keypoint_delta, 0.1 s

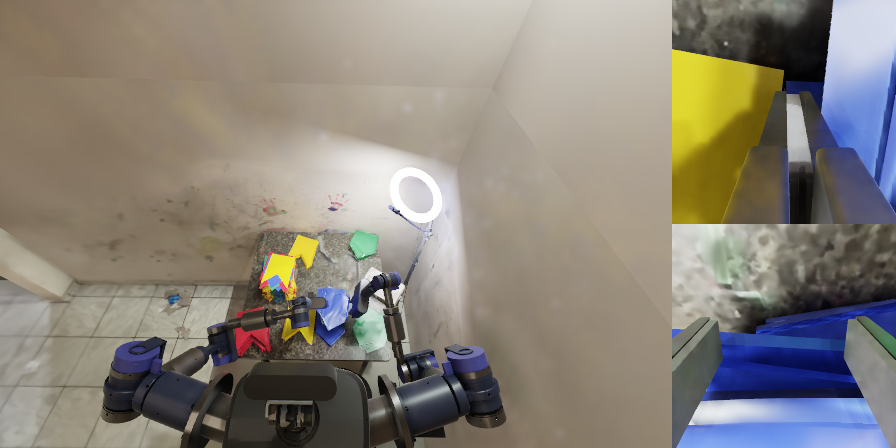R 97 1281 519, -29 96 5, -18 0 -98, 50. L -78 1279 524, 14 93 33, 99 -16 4, 0. Camera 1356, 1 78 63, 100 -2 0

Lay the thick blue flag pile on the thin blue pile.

R498498491497500496500500505 L502498490502500500502500500
